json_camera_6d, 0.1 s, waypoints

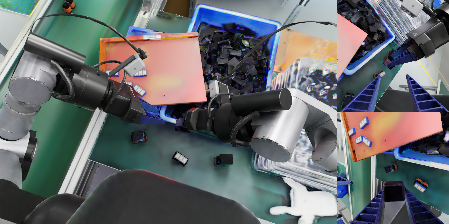R 45 39 632, -53 1 85, 81 29 51, 41. L -23 9 575, 82 28 50, 33 49 -81, 53. Camera 835, 0 -32 -95
{"right": {"position": [0.045, 0.039, 0.632], "rotation": [0.241, -0.958, 0.157, 0.812, 0.287, 0.508], "gripper": 0.041}, "left": {"position": [-0.023, 0.009, 0.575], "rotation": [0.473, -0.825, -0.308, 0.326, 0.489, -0.809], "gripper": 0.053}}

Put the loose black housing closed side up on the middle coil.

{"right": {"position": [0.045, 0.039, 0.632], "rotation": [0.243, -0.958, 0.155, 0.815, 0.288, 0.503], "gripper": 0.029}, "left": {"position": [-0.018, 0.014, 0.587], "rotation": [0.554, -0.632, -0.542, 0.162, 0.720, -0.674], "gripper": 0.054}}
